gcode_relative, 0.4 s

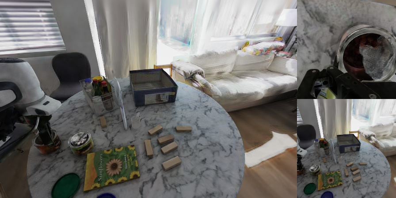R 349 80 38, -7 2 -100, 31 95 0, 82. Camera 296 -466 504, 67 47 -57, 57 -82 1

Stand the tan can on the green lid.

G91 G1 X-0.5 Y-0.1 Z38.8 A0.0 B0.1 C0.0 S42.1
